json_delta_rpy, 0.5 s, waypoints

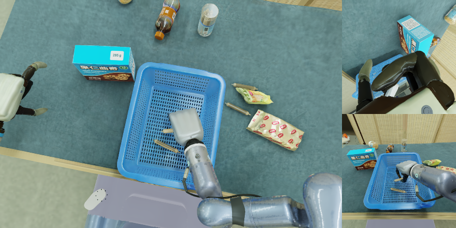R 347 4 45, -23 45 -86, 89 46 1, 10, tips -25 103 103, -47 115 130, -43 83 84, -52 90 63, -65 85 49. L 360 367 181, 46 -52 -72, 86 4 52, 106, tips 14 67 141, 28 160 148, 27 82 90, 50 87 92, 55 81 62. Camera 223 10 805, 22 2 -97, 21 -98 3

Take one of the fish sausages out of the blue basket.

{"right": {"position": {"x": 31.9, "y": -70.1, "z": 89.7}, "rotation": {"roll": 1.1, "pitch": -1.1, "yaw": -2.5}, "grip": 0.00, "thumb": {"thumb_x": -0.4, "thumb_y": -0.2, "thumb_z": 0.7}, "index": {"index_x": 0.0, "index_y": 0.1, "index_z": 0.0}}}
